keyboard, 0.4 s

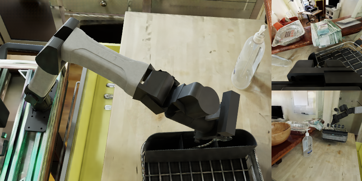R 218 774 365, 84 54 -10, -23 19 -95, 5. Camera 1001, 0 84 54, 100 0 0

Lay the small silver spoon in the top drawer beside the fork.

> a3 r38 s2 k1 l4 x5
